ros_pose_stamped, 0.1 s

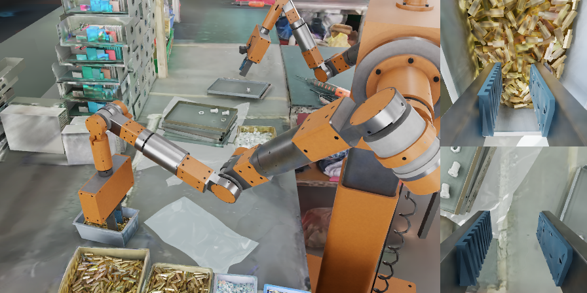R 486 -468 187, 41 15 -90, 34 -94 0, 37. L 586 279 47, 1 0 -100, 5 -100 0, 22. Camera 75 867 760, 30 -78 -55, -94 -35 0
right_pose: {position: {x: 0.4860, y: -0.4684, z: 0.1872}, orientation: {x: -0.960, y: -0.170, z: -0.218, w: 0.038}}
right_gripper: {position: 0.0367}
left_pose: {position: {x: 0.5856, y: 0.2795, z: 0.0474}, orientation: {x: 1.000, y: 0.025, z: 0.003, w: 0.000}}
left_gripper: {position: 0.0219}

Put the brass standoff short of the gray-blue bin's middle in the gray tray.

right_pose: {position: {x: 0.4860, y: -0.4684, z: 0.1872}, orientation: {x: -0.960, y: -0.169, z: -0.219, w: 0.038}}
right_gripper: {position: 0.0376}
left_pose: {position: {x: 0.5855, y: 0.2792, z: 0.0433}, orientation: {x: 1.000, y: 0.025, z: 0.001, w: 0.001}}
left_gripper: {position: 0.0215}
